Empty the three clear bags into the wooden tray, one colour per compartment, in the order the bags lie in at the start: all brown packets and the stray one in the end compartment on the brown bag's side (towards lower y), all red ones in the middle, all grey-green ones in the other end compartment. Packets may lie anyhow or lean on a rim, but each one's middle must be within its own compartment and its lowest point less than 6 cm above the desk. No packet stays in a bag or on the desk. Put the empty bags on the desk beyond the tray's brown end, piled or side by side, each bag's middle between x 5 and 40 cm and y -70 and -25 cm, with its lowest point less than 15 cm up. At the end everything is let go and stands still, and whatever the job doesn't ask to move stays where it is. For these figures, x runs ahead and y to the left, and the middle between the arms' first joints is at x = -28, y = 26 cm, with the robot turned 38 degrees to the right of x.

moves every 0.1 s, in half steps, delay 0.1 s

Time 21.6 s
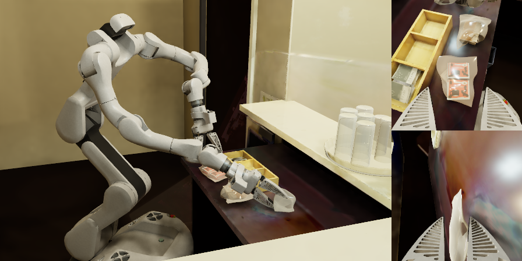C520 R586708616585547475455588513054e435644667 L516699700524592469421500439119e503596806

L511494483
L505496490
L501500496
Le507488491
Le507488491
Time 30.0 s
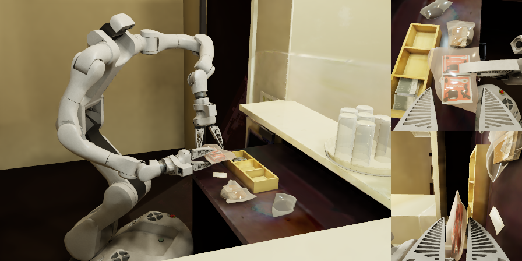C520 R520689688588500548501600499049e372653660 L516689698518592465411500454109e508572802

R506498498500500500493
R504498499500500500493
R503498497500500500493
R503498497500500500495
R501500497500500500495
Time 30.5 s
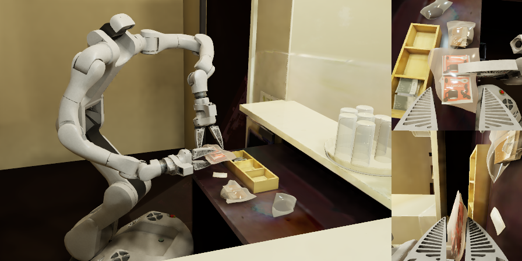C520 R521688688587500548501600499043e372653660 L517689698518592465411500454109e508572802

R501500497500500500507
hold
hold
hold
L498500501500502500514
L498500501500502500512
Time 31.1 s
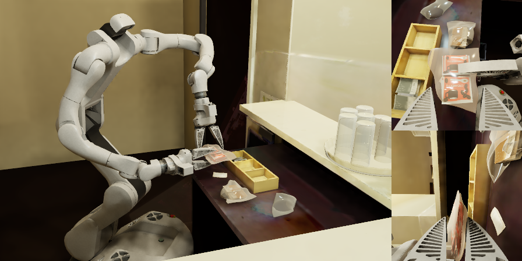C520 R521689688587500549501600499043e373653660 L517689698518592465411500454110e508572802

L501500502502500499508
L503500503
hold
hold
hold
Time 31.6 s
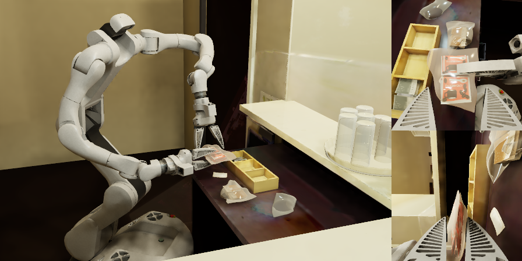C520 R521689688587500549500600499043e373653660 L516688698518592465411500454119e507572802

L499474515
L495446527497498499500
L497454520
L503462531494496496500
L505456545489492493500
L508462540492492494500
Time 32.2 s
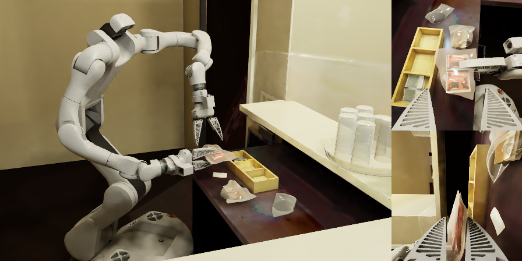C520 R521689688587500549501600499043e373653660 L515679704520591463412500453119e502568811

L511466543489490493500
L514462552484488491500
L511466555485488493500
R500500500460500478500 L505484532493492498500
R500500500420500454500 L501496510
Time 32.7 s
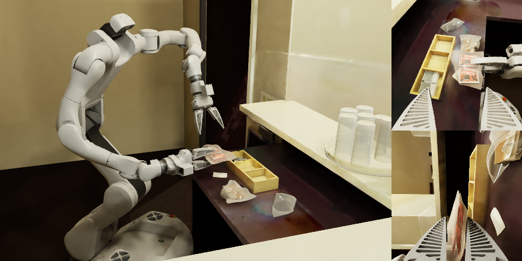C520 R521689687587500549504600493043e372653660 L518671716529585456416501446119e488567830

R499496503407500446500
R496498501407502448500
R496496501407502448500
R496498501405500447500
R497500499405500447500e509506514
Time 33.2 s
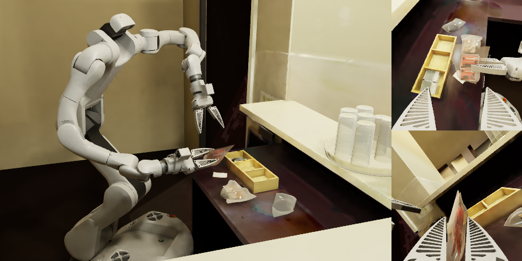C520 R521689688588500548542551424043e370652660 L518670717529585456416500446119e486567831

R501494497407500446500e517508513
R503492497408502446500
R503490497408502446500
R505490496417500451500
R504492499446500468500
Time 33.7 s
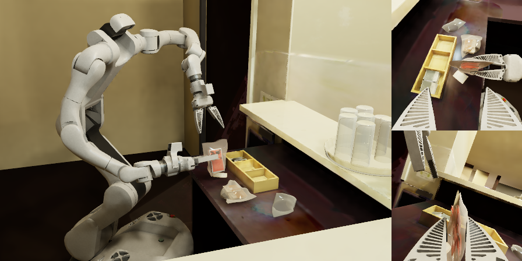C520 R521689688588501548544456421043e373653660 L518670716529585456416500446119e486567831

R504492499449500469500
R500496500457500475500
R502490499451500469500
R502494499457500475500
R503494497447500470500
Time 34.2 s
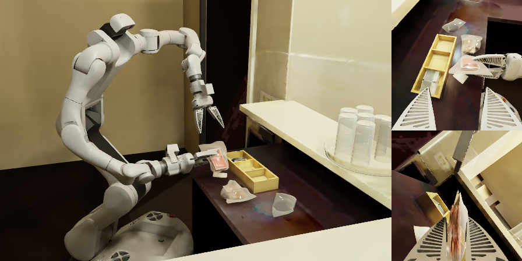C520 R521689688587500549527417451043e376653659 L518670716529585456416500446119e486567831

R501498497455502476500
R528498484474506486500
R553504477478508493500
R562498478479508495500
R563500480479508495500
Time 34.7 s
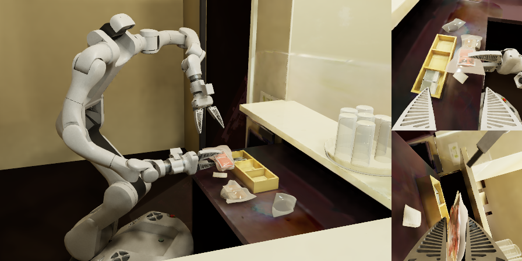C520 R527689684589502545513403479043e378654659 L518670716529585456416500446119e486567831

R567498480478508493500
R563498480480508492500
R565496479478510493500
R570498477476510494500
R563498480480508492500
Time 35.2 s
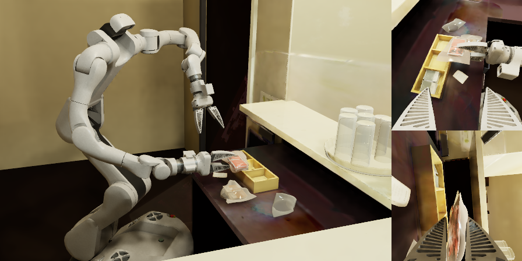C520 R543690679592506538508400497043e387655659 L518670716529585456416500446119e486567831

R564498477478508493500
R568498478476508492500 Le500488500
R559494481480508492500 Le500488500
R548496487476506492500 L514484493
R543500491466504489500
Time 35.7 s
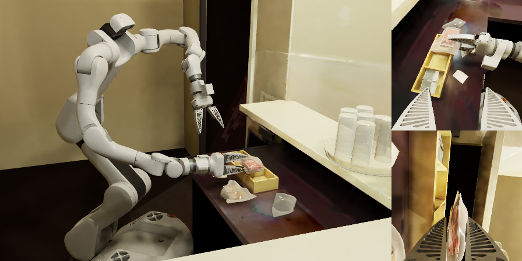C520 R558691674595507530503401516043e398655660 L518670716529585456416500445119e486566831

R527500497464502487500 L492508503
R511502502464500487500 L494506502
R503502508469498490500
R501500504471498491500
R500496506473498490500
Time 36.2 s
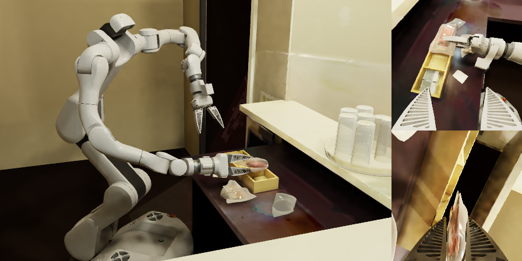C520 R562692674596508528495410544043e401655660 L518670716529585456416500446119e487566831

R499492509478498491500
R499490509480498492500
R498490507481498494500
R500490506483498495500
R499488509485498495500
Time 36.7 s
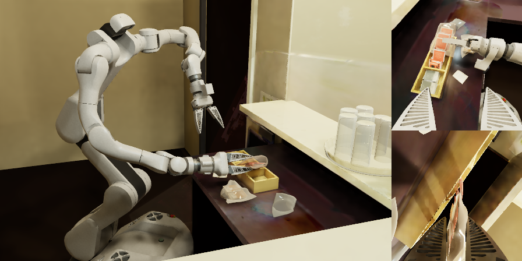C520 R562691675596507528489420559043e400655659 L518670716529585456416500446119e487566831

R499486509485498495500
R497484510483498493500
R497480510481498494500
R495476510481498494500
R493474511481498494500
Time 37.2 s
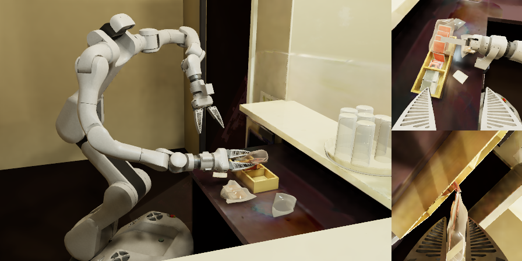C520 R562687676596507528485430570043e398655657 L518670716529585456416500446119e487566831

R493476511481498494500
R495480510485498495500
R494484508490498497500 Le500488500
R494486508490498497500 Le499488498
R494492508490498497500 L513486495
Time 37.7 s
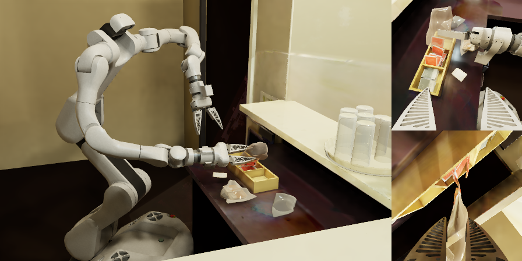C520 R562681677596507527482439577043e397654654 L517671717528586456416500446119e487565830

R494494508493498498500
R496492508493498498500 L491508505
R494492508493498498500 L495506504
R494492508493498498500
R496496508
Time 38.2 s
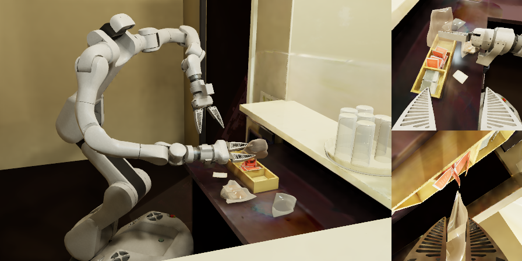C520 R562678677596506528480444581043e396654652 L518670716529585456416500446119e487564830

R496502508
R496504508
R496504508
R496504508
R498502505
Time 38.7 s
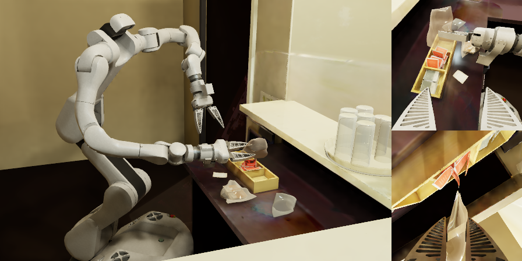C520 R562678677596507528480445581043e396654652 L518670717529585456416500446119e487564830

R498500505
hold
hold
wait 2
R502502470510510503500
R506500439519520506500
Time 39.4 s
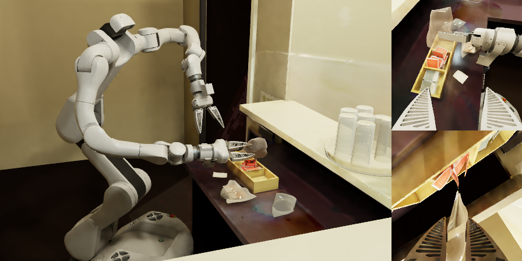C520 R561678677596507527481445581043e395654652 L518670716529585456416500446119e487564830

R506496439518518504500
R504496441518518504500
R506498428523522505500
R504498441520518503500
R504502441520518503500
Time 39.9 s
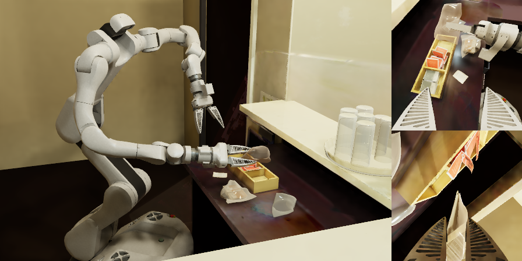C520 R562679662599509513496432573043e394654655 L518670716529585456416500446119e487564830

R506504428523520505500
R506504439518518504500
R504506439519518506500
R504506428524522506500
R504502441518518504500
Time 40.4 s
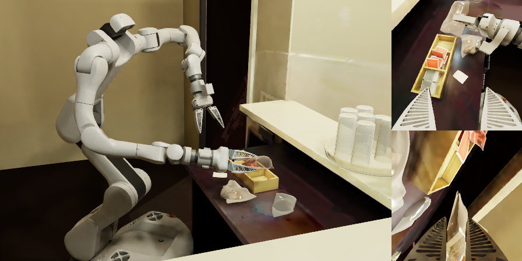C520 R563681647599513499511420560043e394655658 L518670716529585456416500446119e487564830

R504504441518518504500
R505504426523522505500
R506502439520518501500
R508500440520518501500
R509502425523522505500
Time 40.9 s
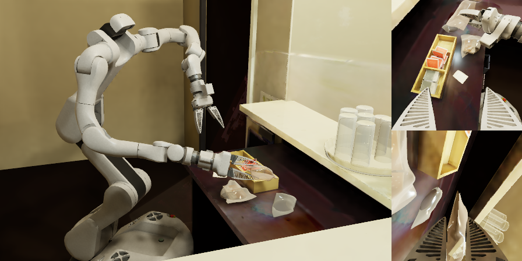C520 R564684633597518486523413543043e397655660 L518670716529585456416500446119e487564830

R509496435518518504500 Le499488498
R508496438518518502500 Le499486498
R508500427522522503500 L511486494
R508498438518520504500
R509496437518518504500 L500522494501488504496
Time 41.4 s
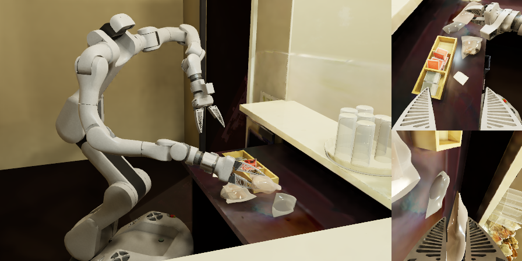C520 R565686617593527474533409523043e403655662 L519669716529585456416501446119e488563829

R510498426522522503500 L507534483502476506500
R508496438520518501500e539494509 L506528481502480506500
R508496440520518501500 L503530480504480505495e549490440
R511502435523522505500 L510536480505474507495e554490425
R509498442520518501500 L513522478503478503500
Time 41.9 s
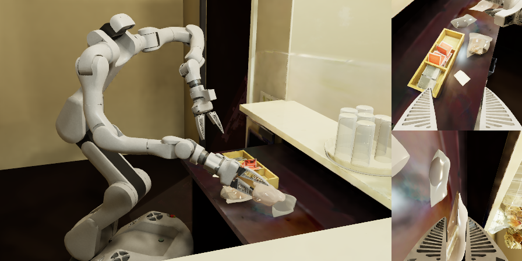C520 R565688602586537464540408502043e411654663 L520677712532587463428498431111e497563819

R511496441519516500500 L512526481505478502495
R509506429520520503500 L510536481506476504495
R508502440516518503500 L507530485504480505500
R511510447511512500500 L506530487504480505495e526486431
R509528442511508500500 L512532487504476505495e526482418
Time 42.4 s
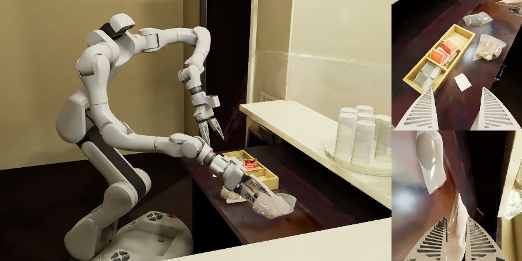C520 R566691587579545458542411483043e422650662 L522683706535590472443497418104e506565803

R509528442508506499500 L523520481504478501500
R509534448504504499500 L521526482505476502495
R507540455 L517534483506474504495
R504532464 L517528490506480500500e507480419
R505524477 L518528491506480500495e502486423
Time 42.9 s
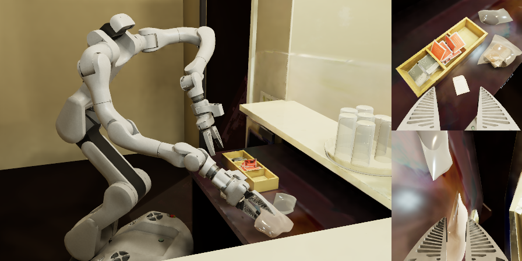C520 R567702576577548458542412478043e429646657 L524690700535592482462496408095e511563784

R504522486 L522522486504478501495
R503520490 L523520487504480501500
R504510492 L514518504504488501500
R502502495502502499514 L515514505504490499495e493478456
R503496497501502497513 L517514505504488501495e490474448
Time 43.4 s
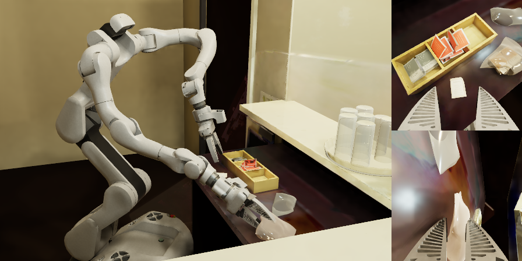C520 R568708574577547457542412478045e432644656 L525696696534594489476497403088e511564771

R503494497501502497508 L528502494503490497500
R503496497 L526504501503490497500
R501496497 L519508506503492497500e490486467
R501496497 L517508511505492496500e490482465
R501496497 L525500504504494494500
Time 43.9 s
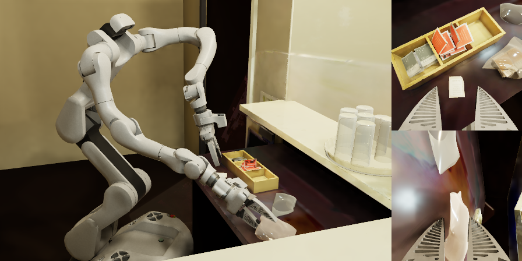C520 R568708574577547457542412478054e432644656 L526699694532594493485498401084e510562763

L523502505503494497500
L519504510504494499500
L518502515
L517500517
L515500518
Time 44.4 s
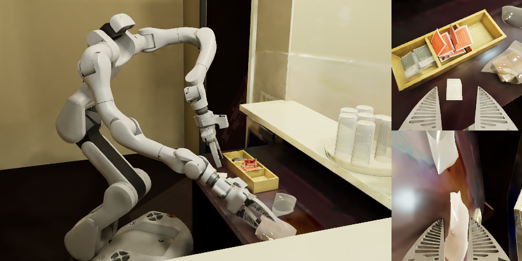C520 R568708574577547457541412478054e432644656 L527699692533594494488498401084e509562759

L512500517
L512500517
L512498510
L509498507
L504500505
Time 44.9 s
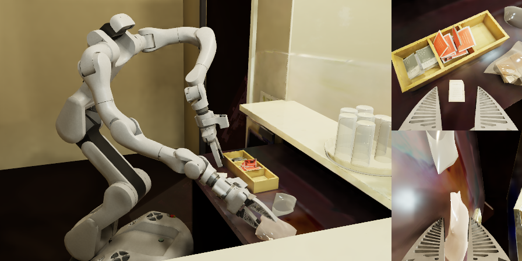C520 R568708574577547457541412478054e432644656 L529700694533594496488500401084e509562759

hold
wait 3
L501522497
L501542497500502500500
L499534498
L497530497
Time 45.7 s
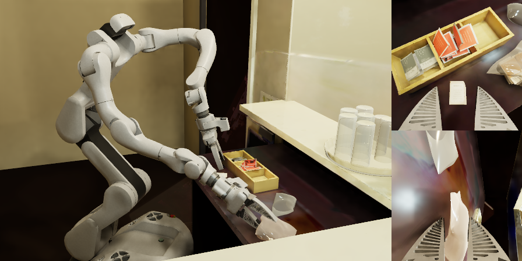C520 R568708574577547457541412478054e432644656 L529704694534594496488500401084e509564758

L499532496
L497534499
L499522498
L499518498
L501518497
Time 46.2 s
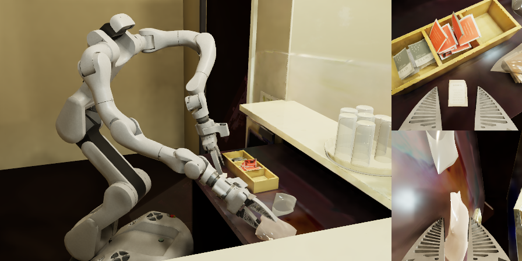C520 R568708574577547457541412478054e432644656 L529710694533594496488500401084e509569756

L499518498
L501514497
L501512497
L501512497
L499510498
